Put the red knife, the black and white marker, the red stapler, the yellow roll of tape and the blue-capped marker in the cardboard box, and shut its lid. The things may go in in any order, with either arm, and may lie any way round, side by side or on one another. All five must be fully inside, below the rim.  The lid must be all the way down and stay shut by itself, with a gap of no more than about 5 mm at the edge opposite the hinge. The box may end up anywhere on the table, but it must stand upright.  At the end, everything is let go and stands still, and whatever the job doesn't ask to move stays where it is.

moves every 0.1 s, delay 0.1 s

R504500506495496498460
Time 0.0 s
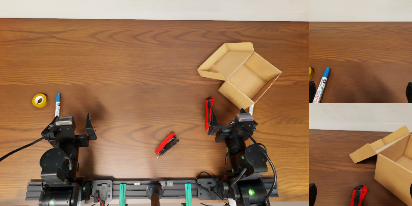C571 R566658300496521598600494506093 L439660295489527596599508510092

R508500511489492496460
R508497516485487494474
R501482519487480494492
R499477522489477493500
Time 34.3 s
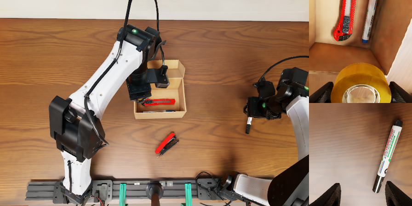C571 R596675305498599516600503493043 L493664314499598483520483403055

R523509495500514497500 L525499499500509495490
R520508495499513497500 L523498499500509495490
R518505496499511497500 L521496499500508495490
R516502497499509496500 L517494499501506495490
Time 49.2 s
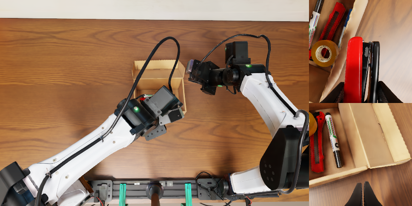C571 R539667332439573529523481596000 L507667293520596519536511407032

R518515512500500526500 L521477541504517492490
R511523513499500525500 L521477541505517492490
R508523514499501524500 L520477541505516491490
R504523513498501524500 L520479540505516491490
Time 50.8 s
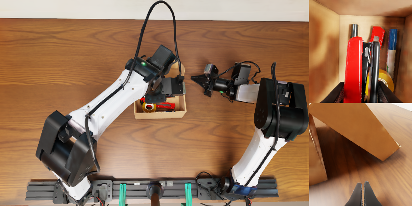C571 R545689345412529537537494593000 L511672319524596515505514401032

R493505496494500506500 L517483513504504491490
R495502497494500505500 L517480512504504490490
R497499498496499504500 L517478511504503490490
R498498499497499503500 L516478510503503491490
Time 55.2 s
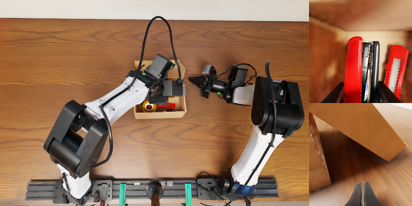C571 R543690344410525536537501593000 L517685326536591522503523403036

L492528490492499505516
L492528490492499505500
L493526490493499504500
L493525491493499504500
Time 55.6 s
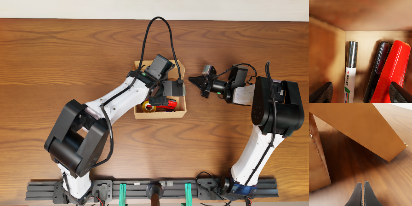C571 R543690344410525536537501593000 L517686326536591522503522403057

L495511494493500504500
L499497498493500504500
L501495501495499503500
L507474509
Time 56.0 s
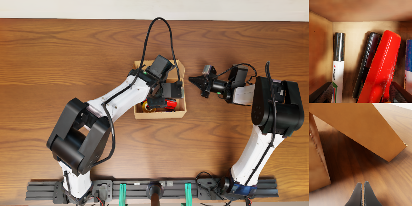C571 R543690344410525536537500593000 L515688323531594515503515401057

L505461508501500499500
L505453507
L503446505501499500483
L499444499499499502483
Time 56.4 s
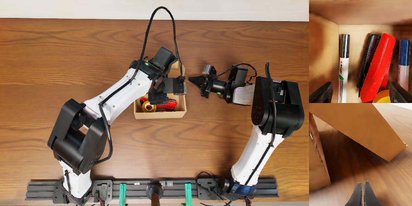C571 R543690344410525536537500593000 L515679323529595511502511401053

L499453500500499501491
L495466494502499500500
L488479483500499502500
L481483473498499503500
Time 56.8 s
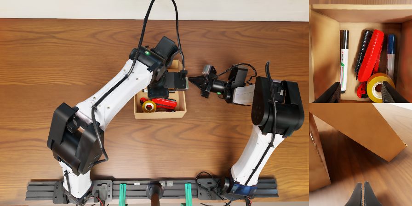C571 R543690344410525536537500593000 L513670321525597507502507400041

L477486467497499504500
L476490465496499504500
L477491465496499504500
R489500499 L479498468496499504500
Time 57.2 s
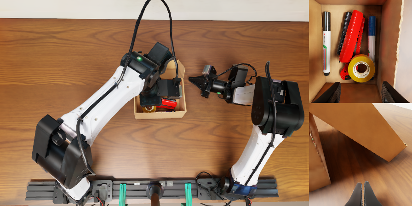C571 R543690344410525536537500593000 L505667311520598502503502400041

R480501499 L481504472496499504500
R480504496496500501500 L486504480497499503500
R482510491492502501500 L492508487
R485512491492503501500 L496510493
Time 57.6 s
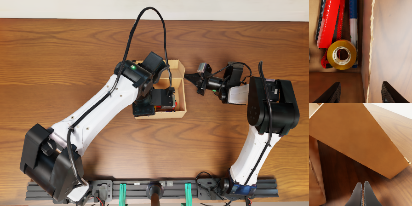C571 R537688346410523536535494593000 L500669303516599498503497400041

R485511491492502501500 L498511495
R487511491492502501500 L499508496
R490511492493502500500 L499506496
R494510492493502500500 L499503497
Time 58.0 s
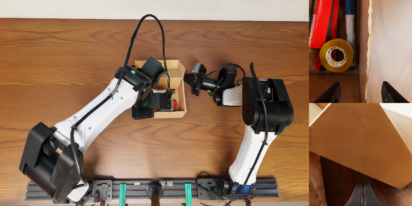C571 R532688346410523536536496593000 L499674302516599497503497400041

R495510492494502500500 L499503497
R495509493495502500500 L500504498
R493510492495502500500 L500505497
R492510492495501500500 L499506496
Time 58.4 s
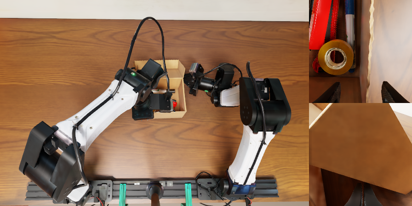C571 R529689346410523537537497593000 L499676302516599498503498400041

R496510492495501500500 L499504496
R499509492495501500500 L499501497
R501508493496502499500 L500500498
R501507493496501499500 L500499498
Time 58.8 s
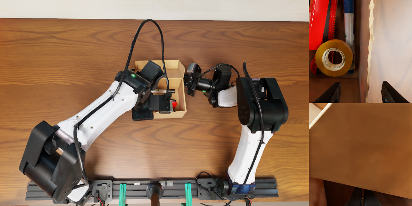C571 R527689346410523536537498593000 L499677302516599498503497400041

R501507492496501499500 L500500498
R501507492497501500500 L500500498
R501505494 L500499498
R500502497 L500499498
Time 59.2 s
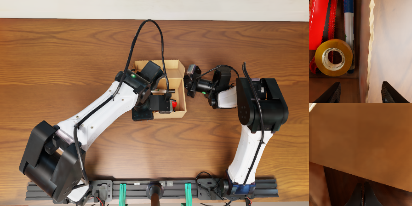C571 R528691345410524536538500593000 L499678302516599498504497400041

L500499498
L501498499
L501497500
L501497500
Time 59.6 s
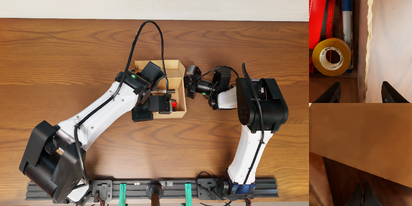C571 R528691344410525537538501592000 L499678302515599497504497400041

L501497501
L501498500
hold
hold
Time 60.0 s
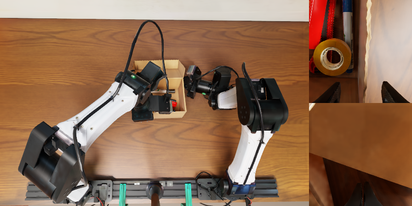C571 R528691344410525537538501592000 L499678302516599498504497400041

L500499501501500500460
L500499501501500500460
L500500500500500500486
hold
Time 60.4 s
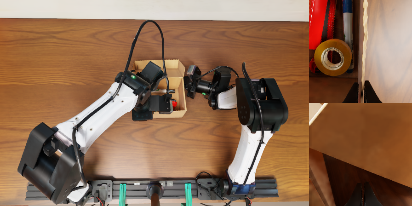C571 R528691344410525537538501592000 L499677302516599499504498400004

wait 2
R499493511
R498487521
R496475532502500502500
R496465538505500504500
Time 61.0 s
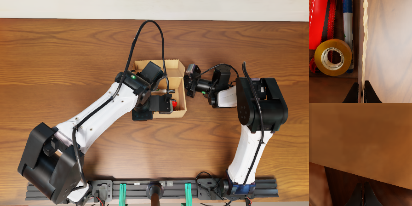C571 R527690346410525536538503593000 L499677302516599499504498400004

R495460534505500507500
R494456530504500509500
R493453522503499510500
R493451516502498511500
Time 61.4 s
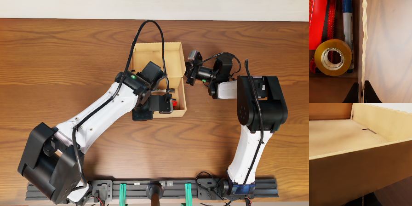C571 R526680356410518539540499592000 L499677302516599499504498400004

R494448507501497508500
R494444502500497506500
R494436494503497503500
R494428488506497502500
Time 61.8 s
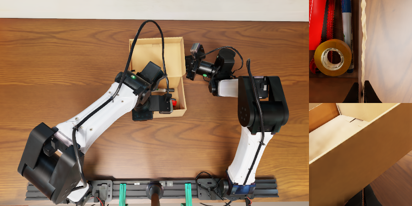C571 R526672358409513540541506591000 L499677302516599499505498400004

R496432478507497501500
R497445470505497501500
R498459467502497498500 L501501500500501500531
R498468467500497496500 L501501500500500500531
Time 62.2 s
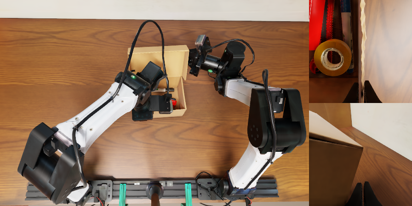C571 R525655353409512540540504591000 L499677302516599499504498400009

R499471466503497494500 L500488500507500500519
R499473466506497492500 L500475500514500500500
R500478466506498492500 L494467494522500501500
R500482467507498491500 L487464491527499501500
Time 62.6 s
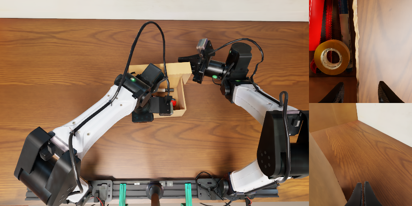C571 R525649342409520537539509592000 L499674300516599504502504400033

R501488468506498491500 L474475486525494503500
R501492469506499490500 L464485485521490504500
R501498467506499490500 L457492490514484505500
R501502465505499489500 L454493496509480504500
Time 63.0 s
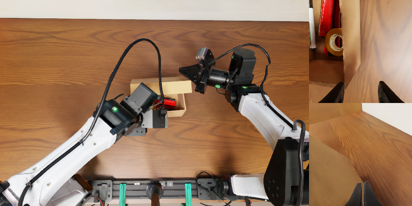C571 R525648330411528535538508592000 L493667293516595526503525403033

R501510465504499488500 L453494499506477503500
R501515466504499488500 L451496499505475502500
R501522470503499487500 L452495498504475502500
R501525474502499487500 L453495498504476501500
